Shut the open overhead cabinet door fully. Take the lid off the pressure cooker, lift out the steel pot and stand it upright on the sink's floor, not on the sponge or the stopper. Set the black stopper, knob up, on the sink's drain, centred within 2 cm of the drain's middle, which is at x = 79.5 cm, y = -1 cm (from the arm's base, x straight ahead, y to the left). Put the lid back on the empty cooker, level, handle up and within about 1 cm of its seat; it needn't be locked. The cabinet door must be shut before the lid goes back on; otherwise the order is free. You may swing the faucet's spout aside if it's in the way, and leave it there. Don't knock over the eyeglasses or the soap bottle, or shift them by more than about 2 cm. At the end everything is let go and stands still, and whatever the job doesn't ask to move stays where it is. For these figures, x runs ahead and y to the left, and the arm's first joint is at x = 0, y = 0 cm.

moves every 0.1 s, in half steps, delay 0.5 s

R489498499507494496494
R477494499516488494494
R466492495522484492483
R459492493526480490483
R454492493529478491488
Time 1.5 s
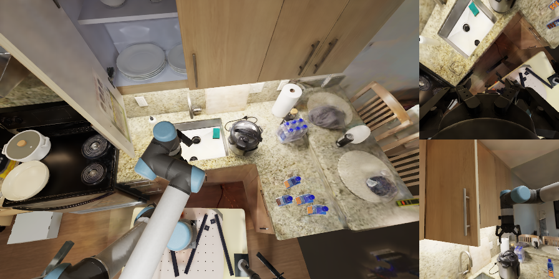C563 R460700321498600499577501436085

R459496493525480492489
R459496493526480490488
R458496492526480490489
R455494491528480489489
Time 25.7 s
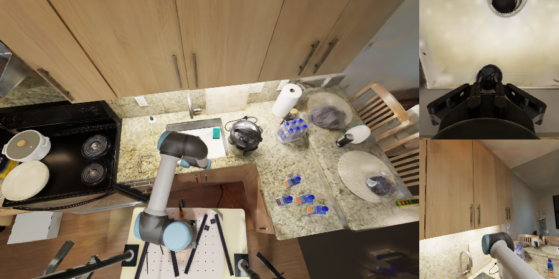C563 R462864383500600500599501515027

R504508502
R504508502
R504508502
R504508502
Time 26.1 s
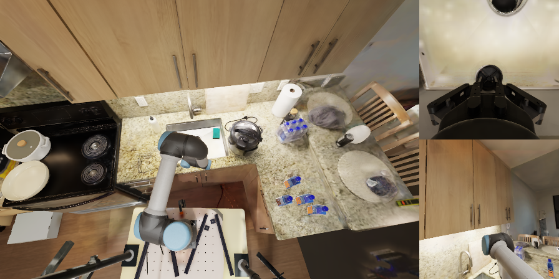C563 R462865383500600500599501515027

R503506500
R503504500
R503502500
R504500502
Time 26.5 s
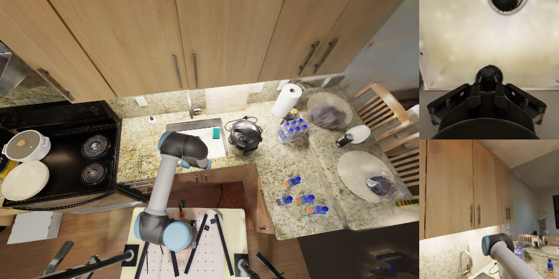C563 R462866383500600500599501515027

R504500502
R504498502
hold
hold
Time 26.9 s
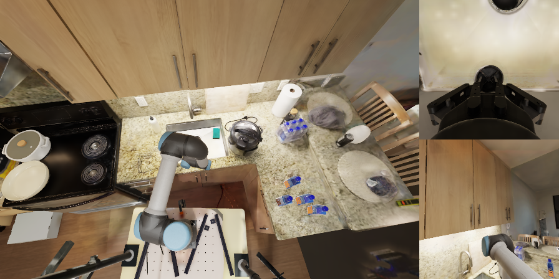C563 R462866383499600500599501515027

R502500499500500500473
R500500500500500500473
R500500500500500500473
hold
R499494496499500498486
R496490493499500498487
R496490495499500498487
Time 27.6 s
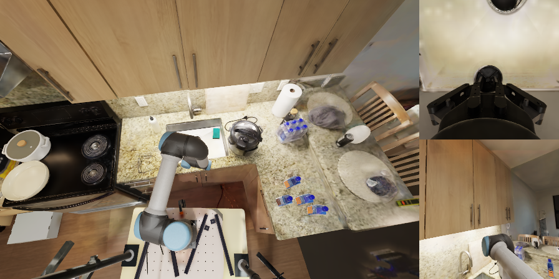C563 R462866383499600500599501515027

R496490498500500500487
R496490501
R496492501
R497492503
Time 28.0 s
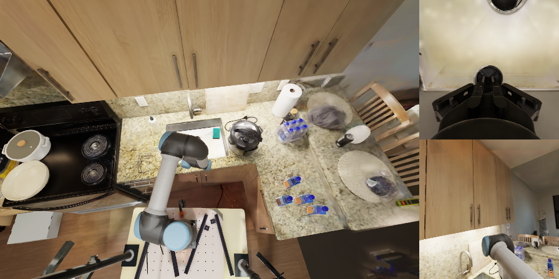C563 R462866383499600500599501515013

R497492503
R498480504
R498470504
R498474501
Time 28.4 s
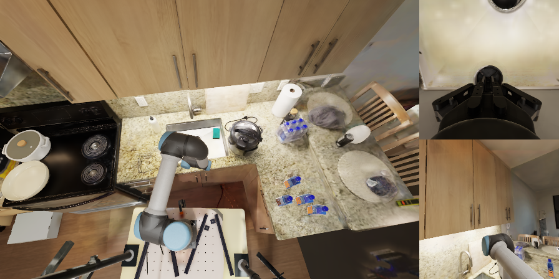C563 R462866382499600499599501515013

R498480501
R499490498
R499496498
hold
hold
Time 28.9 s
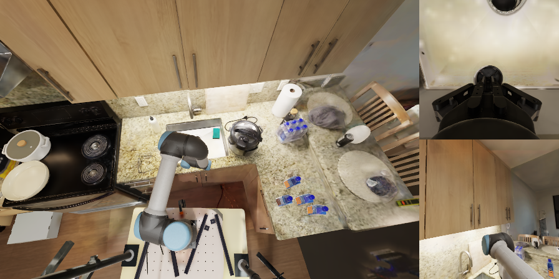C563 R462863383499600500599501515013

hold
R499500511
R503500524502500499490
R505500536
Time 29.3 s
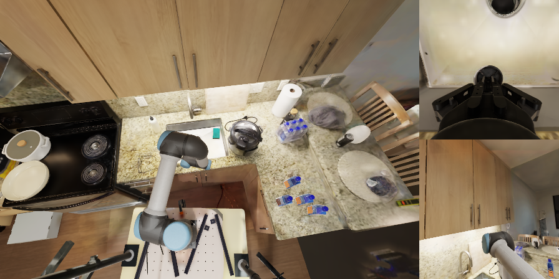C563 R462862382499600500599501515013

R505502546
R507502547503500500490
R507506547
R507508547503500500490
R505508546
R505508546503502500490
R505510546
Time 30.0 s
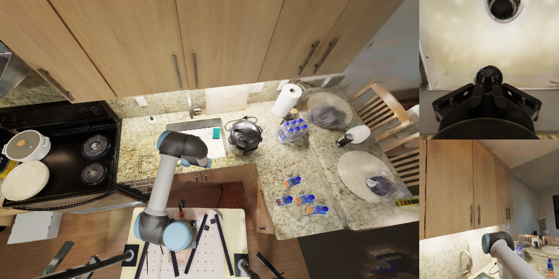C563 R462861387500600501599500515013

R504510544503502500490
R504510544
R504510544503500500490
R504510544
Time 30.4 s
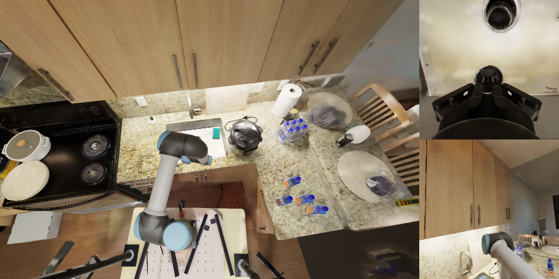C563 R463861393500600502599500515013

R505510546503500500490
R505510546
R505512546504500502490
R505512546
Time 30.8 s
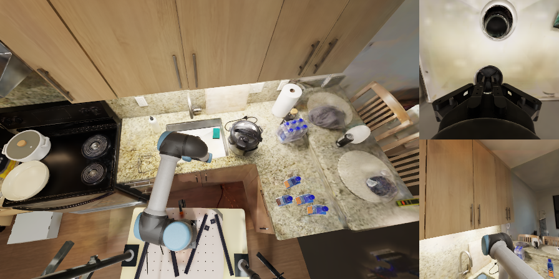C563 R464861399500600504599500514013

R503512534
R505510536
R505510536
R505510539501500502490
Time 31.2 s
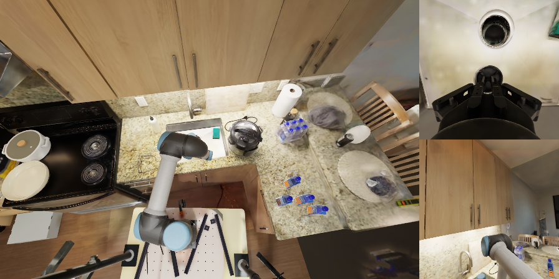C563 R464861405500600505599500514013

R506510543
R506512543503500500490
R507512544
R505512546
